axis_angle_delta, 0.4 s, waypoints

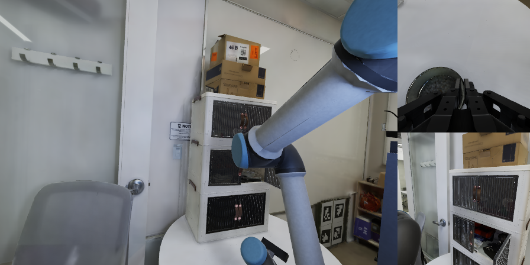R 382 -62 56, 24 -64 -73, -95 -30 -5, 5. Camera -68 461 628, 94 -35 -3, -35 -94 6

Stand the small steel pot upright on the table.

position: 0.0 0.0 -1.3; gripper: 0.0
